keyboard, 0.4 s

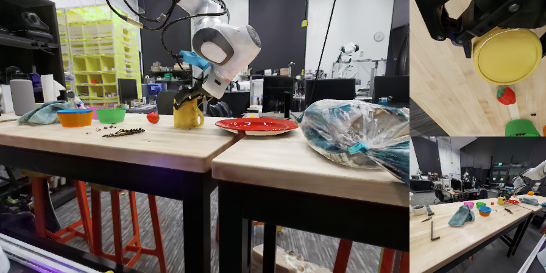R -71 73 858, -60 58 56, -68 0 -73, 89. Camera 144, 0 21 98, 100 1 0

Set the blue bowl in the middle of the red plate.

> r9 s2
